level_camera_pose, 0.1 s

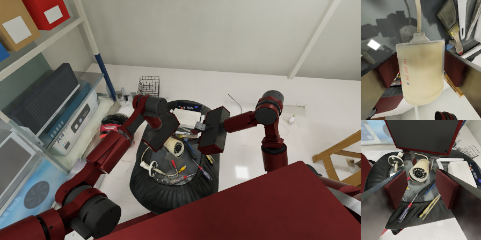R 60 539 391, -61 74 28, 29 -12 95, 42. L -28 664 438, 34 94 6, 62 -27 74, 62. Base. Head -20 49. Camera 730, 2 75 66, 100 -2 0
R515635348439574528529488595042 L493666359534594506562473574062 B500500500 E500500

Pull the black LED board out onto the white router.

R513638350439574528520480596041 L493664359543590501551474582021 E501499
